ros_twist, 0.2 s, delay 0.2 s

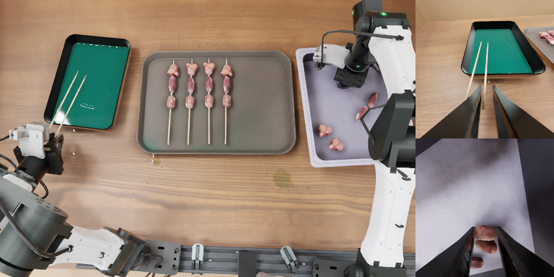R 497 -226 19, 2 0 -100, 97 -26 2, 37. L 251 492 56, 84 -4 -54, -4 -100 0, 19. Camera 32 53 880, 29 7 -95, 11 -99 -4

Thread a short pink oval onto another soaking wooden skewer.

right_twist: {linear: {x: -0.013, y: 0.012, z: 0.078}, angular: {x: 0.00, y: 0.00, z: -0.03}}
right_gripper: {position: 0.033}
left_twist: {linear: {x: 0.000, y: 0.000, z: 0.000}, angular: {x: 0.00, y: 0.00, z: 0.00}}
left_gripper: {position: 0.020}
